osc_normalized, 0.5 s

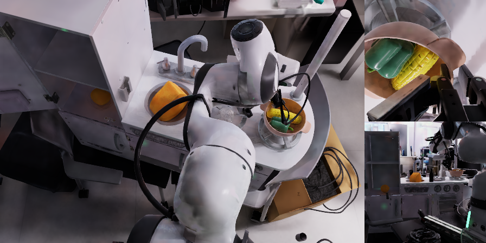R 756 -333 74, 3 -41 -91, 95 30 -10, 18. Camera 267 -62 904, 45 1 -89, 1 -100 0

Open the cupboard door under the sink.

[-0.161, 0.142, 0.259, 0.004, -0.012, 0.041, 0.58]
